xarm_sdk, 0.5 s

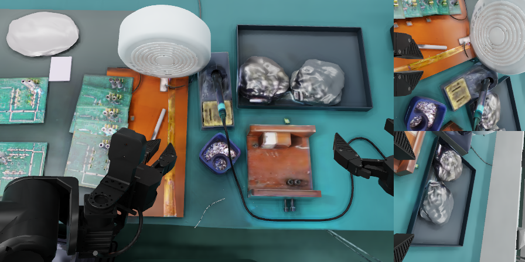R 476 -333 120, 77 23 -60, 28 -96 -1, 108. L 430 68 93, 61 -22 -76, -35 -94 -1, 19. Camera 273 -3 753, 28 0 -96, 1 -100 1
right.set_servo_cartesian([475.8, -333.0, 120.3, -178.9, -53.3, 15.6])
right.set_gripper_position(850)
left.set_servo_cartesian([429.7, 68.2, 93.3, -179.4, -40.2, -20.6])
left.set_gripper_position(153)

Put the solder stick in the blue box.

left.set_servo_cartesian([398.5, 56.9, 105.7, -180.3, -43.9, -21.4])
left.set_gripper_position(156)
